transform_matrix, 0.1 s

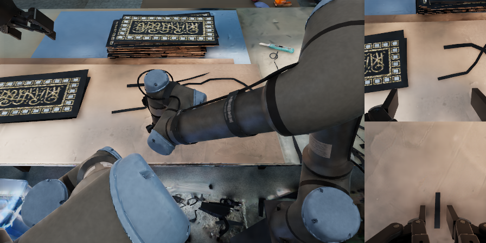R 335 95 17, 0 0 -100, 49 -87 0, 28. L 373 403 439, 50 0 -87, 0 -100 0, 88. Camera -113 -2 762, 57 3 -82, 3 -100 -1
right matrix: 0.873 0.488 0.002 0.335 0.488 -0.873 -0.002 0.095 0.001 0.003 -1.000 0.017; gripper: 0.028
left matrix: 0.867 0.000 0.498 0.373 0.002 -1.000 -0.003 0.403 0.498 0.004 -0.867 0.439; gripper: 0.088

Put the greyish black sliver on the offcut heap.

right matrix: 0.873 0.488 0.002 0.336 0.488 -0.873 -0.003 0.093 0.000 0.004 -1.000 0.014
